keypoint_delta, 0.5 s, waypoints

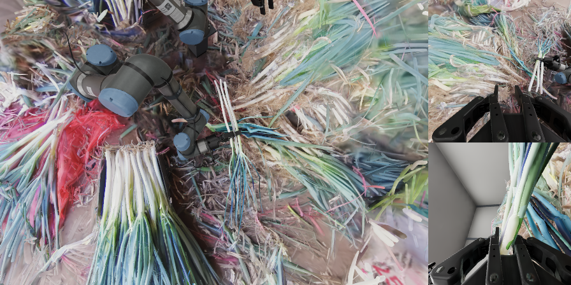R 169 1116 312, 94 -15 31, 12 99 10, 22. L 227 724 692, 33 86 -39, -78 1 -63, 36. Camera 1342, 4 97 23, 100 -4 0

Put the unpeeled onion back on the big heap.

R492390503498505511504494488 L500500500504500503497500497
